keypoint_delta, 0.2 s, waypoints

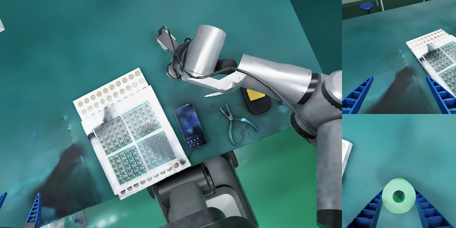R -28 697 185, -24 94 23, 68 0 74, 54. L -481 528 -240, -2 58 81, 100 1 2, 101. Camera 741, -8 100 1, 100 8 0

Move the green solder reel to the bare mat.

R496501515504500507492500493
